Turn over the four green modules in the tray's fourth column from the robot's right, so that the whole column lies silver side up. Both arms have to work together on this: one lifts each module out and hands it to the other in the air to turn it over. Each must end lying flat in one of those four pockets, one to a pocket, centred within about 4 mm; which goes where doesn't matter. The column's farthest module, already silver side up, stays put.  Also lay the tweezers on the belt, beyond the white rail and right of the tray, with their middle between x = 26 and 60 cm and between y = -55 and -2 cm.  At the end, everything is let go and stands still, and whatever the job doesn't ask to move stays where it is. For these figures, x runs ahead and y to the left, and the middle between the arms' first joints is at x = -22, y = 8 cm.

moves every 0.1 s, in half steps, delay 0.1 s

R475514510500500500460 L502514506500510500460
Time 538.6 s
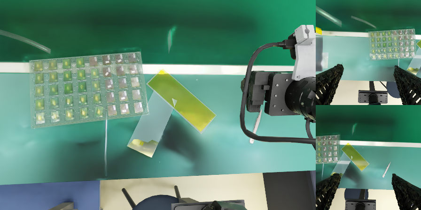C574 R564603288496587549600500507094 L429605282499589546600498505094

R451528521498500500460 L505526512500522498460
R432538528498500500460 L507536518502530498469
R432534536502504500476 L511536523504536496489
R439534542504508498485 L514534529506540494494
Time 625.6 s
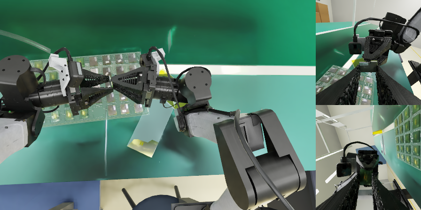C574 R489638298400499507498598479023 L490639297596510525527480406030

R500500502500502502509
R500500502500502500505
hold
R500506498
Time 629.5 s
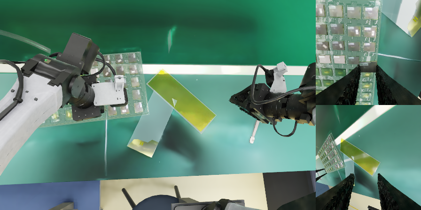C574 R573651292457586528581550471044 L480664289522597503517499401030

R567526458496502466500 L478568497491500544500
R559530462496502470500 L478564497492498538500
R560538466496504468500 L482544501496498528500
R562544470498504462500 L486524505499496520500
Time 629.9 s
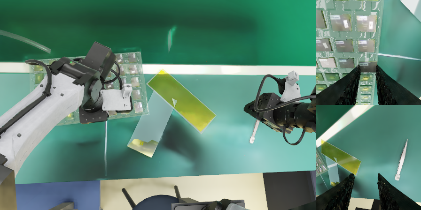C574 R584655287473592527588535467044 L479672287506600499515498401030

R548536473498504468500 L488514507501496514500
R546538477500504466500 L492514505499498510500
R545538485502504464500 L494514506499498510500
R539540484502506468500 L494514504499498508500
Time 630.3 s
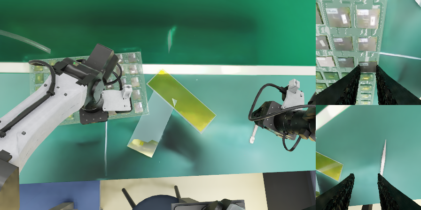C574 R592662284491596526592519465044 L478673287502600500516499401030

R531536490502504474500 L496512504500498506500
R524530496503504480500 L498506504
R514528497503502484500 L500502504
R508526495503502488500 L502500504
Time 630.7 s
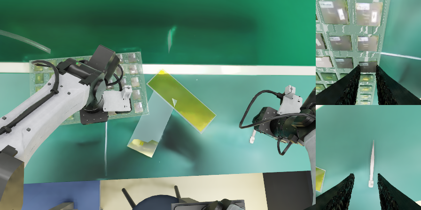C574 R597668282503596527593507463044 L477675287500600499517499401030

R504522496503502490500
R502520494503502492500
R500520496500502494500
R498522494
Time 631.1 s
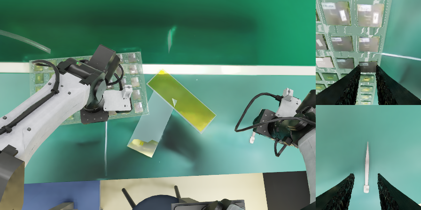C574 R599671282509596527593502462044 L478675288500600499517499401030

R496520496500502496500
R492520493
R489516491
R486512493
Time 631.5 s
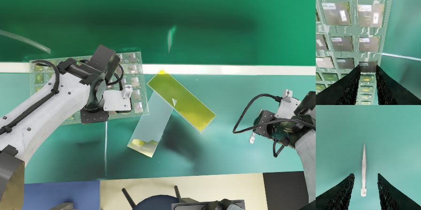C574 R600672282512595528592499462044 L478675288500600499517499401030

R486512493
R484512493
R486510493
R490506495
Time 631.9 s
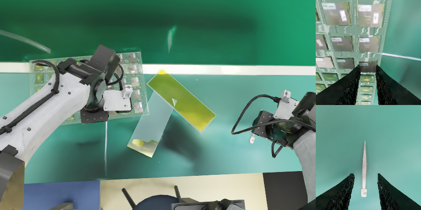C574 R600673281512595528592499462044 L478675288500600499517499401030

R496502498
hold
hold
hold
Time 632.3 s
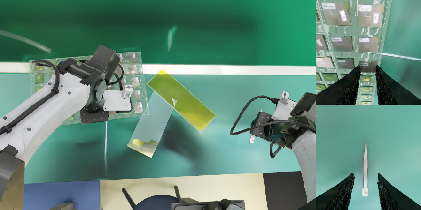C574 R599674281512596527592500461044 L478675288500600499517499401030

R500512504 L500500500498502502514
R500524506 L500500500498502502505
R500530504
R500532502 L498498494
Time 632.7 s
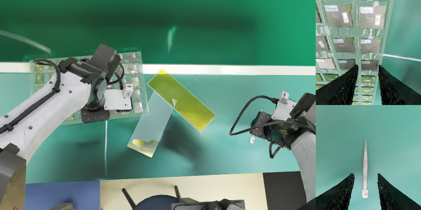C574 R599675281512595528592499461044 L478675288500600500517500401037

R500526502 L498486498502500498500
R500518502 L500474500506500496500
R500514502 L502456504512500495500
R498514500 L503438508519500491500
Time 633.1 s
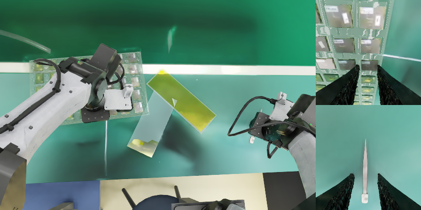C574 R599677281513595528592499461044 L478675288500600500517500401035

R498514498 L493416512516500493500
R498512498 L485410509512500495500
R498506498 L478418507506500498500
L478440499
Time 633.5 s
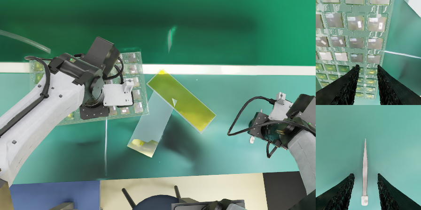C574 R599678281512595528592500461044 L479666291503600507517506402035

R498504498 L468452494
R498504498 L466458496
R498504498 L464456500
R498504498 L470454502
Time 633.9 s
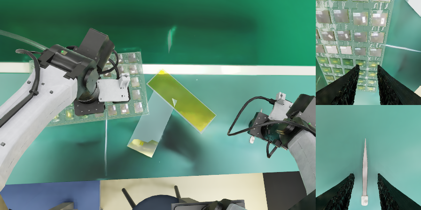C574 R599678281512595528592500461044 L476662292502600506518505402035

R498504498 L474458500
R498504498 L476460498
R498504498 L476460498
R498504498 L476460500
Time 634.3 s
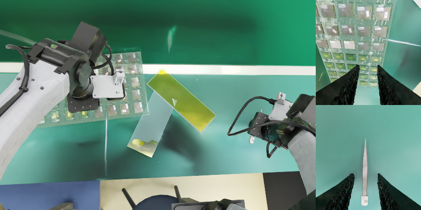C574 R599678281512595528592500461044 L473659293502600506518505402035

R498504498 L480460499504502496500
R498504498498498502460 L484466497504502496500
R498504498498498502460 L490470495504502496500
R498504496498500502476 L492472493504504496500
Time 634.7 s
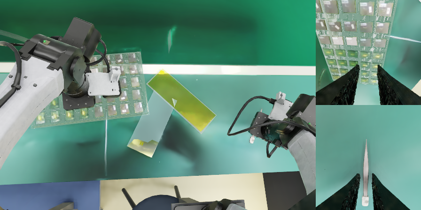C574 R599678282511595529592500461008 L471658293501600505518505402035

R500504494498500500492 L494472496504502496500
R500504494498500500492 L494472496504502496500
R500504496498500500492 L494476496
R500504496 L498484498
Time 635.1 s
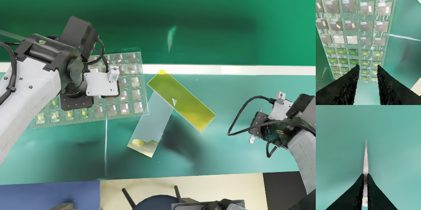C574 R599678282511595529592500461008 L470655293502600507517507402035

R500504496 L502496498
R500504496 L504502498
R500504496 L504504498
R500502496 L504504498
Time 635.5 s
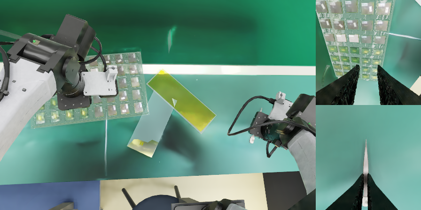C574 R599678282511595529592500461009 L470654293502600508517507402035

R500502496 L502504500
R500502496 L502504500
R500502496
R500502496
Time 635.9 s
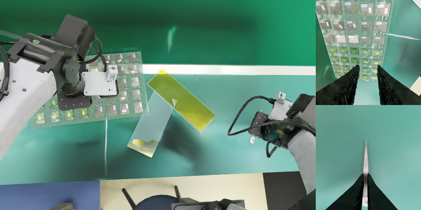C574 R599678282511595529592500461008 L470654293503600508517507402035

R500502496
R500502496
R500502496
R500502496
R502488500502500498492
R506472504508500495492
R509452509515500489492
R513432515521500485492
R503402540517492487492
R494380568513484491492
R482390589508478495492
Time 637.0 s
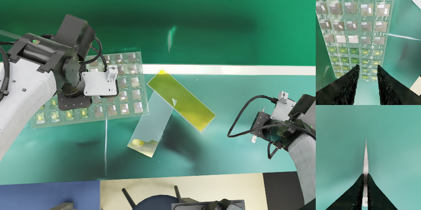C574 R599673284514594532593499462008 L470654293503600508517507402035

R474410593504478496492
R467448574496482500492
R464468568492484503492
R467464574496486502492
